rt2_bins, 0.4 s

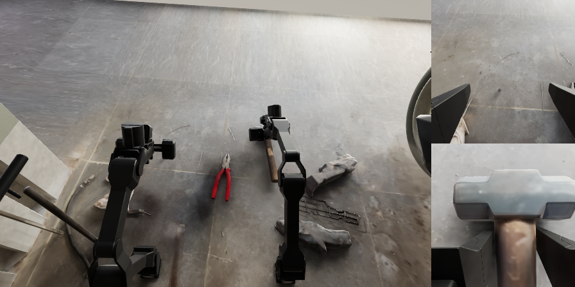R 596 -221 24, 46 3 -89, 9 -100 1, 35. L 357 241 288, 78 0 -62, -1 -100 -1, 85. Camera -119 5 973, 57 2 -82, 3 -100 0

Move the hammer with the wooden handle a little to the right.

0 128 127 118 128 128 128 255 128 128 128 128 128 128 2
